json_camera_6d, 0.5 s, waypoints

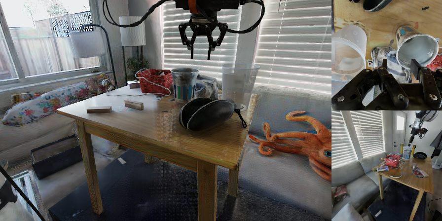R 110 -175 565, 4 79 62, -97 -12 22, 48. Camera 230, -2 -92 -38
{"arm": {"position": [0.110, -0.175, 0.565], "rotation": [-0.245, 0.608, -0.756, -0.969, -0.117, 0.219], "gripper": 0.048}}

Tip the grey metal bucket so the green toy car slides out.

{"arm": {"position": [0.181, -0.156, 0.522], "rotation": [0.045, 0.924, -0.380, -0.999, 0.034, -0.035], "gripper": 0.048}}
